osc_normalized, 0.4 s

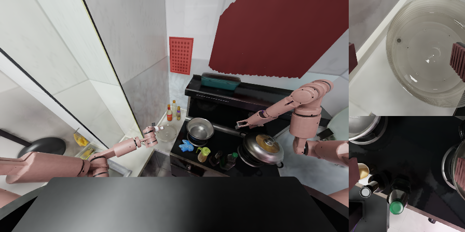R 436 -438 397, 30 0 -95, 4 -100 1, 81. L 586 163 179, 60 3 -80, 19 -98 11, 80. Base. Camera 59 -1 904, 69 0 -72, 0 -100 0

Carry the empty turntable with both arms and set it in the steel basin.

[0.000, 0.000, 0.000, 0.000, 0.000, 0.000, -1.00, 0.048, 0.013, 0.034, -0.009, -0.045, 0.080, -1.00, 0.000, 0.000, 0.000]
